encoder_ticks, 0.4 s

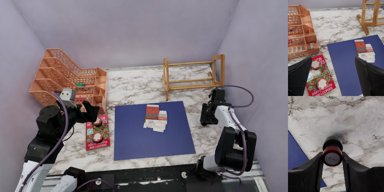R joints -18 82 50 -36 0 0, 267 -389 59, 35 -11 -93, -31 -95 0, 38. L joints -18 42 57 -29 4 -11, 258 211 317, 90 -34 -27, -30 -93 20, 88. Camera -127 -18 934, 56 -2 -83, -7 -100 -2
1845,2985,2616,1641,2049,2050,38,1842,2531,2691,1720,2091,1920,88

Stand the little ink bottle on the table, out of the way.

1841,2998,2583,1713,2042,2047,27,1842,2531,2691,1720,2091,1920,88
